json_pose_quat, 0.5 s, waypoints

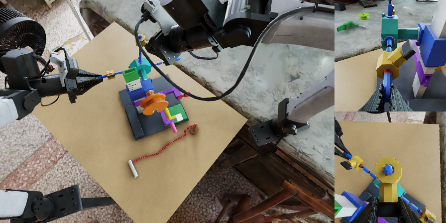R 262 -49 280, 54 53 -66, 62 -78 -12, 21. L 287 120 175, 3 -96 -28, -100 -3 0, 8. Camera -83 15 709, 36 -10 -93, -32 -95 -2
{"right": {"position": [0.262, -0.049, 0.280], "rotation": [0.186, -0.867, -0.278, -0.370], "gripper": 0.021}, "left": {"position": [0.287, 0.120, 0.175], "rotation": [0.418, 0.574, -0.558, 0.429], "gripper": 0.008}}

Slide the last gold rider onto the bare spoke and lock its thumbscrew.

{"right": {"position": [0.262, -0.046, 0.265], "rotation": [0.184, -0.867, -0.274, -0.373], "gripper": 0.009}, "left": {"rotation": [0.417, 0.574, -0.558, 0.430], "gripper": 0.005}}
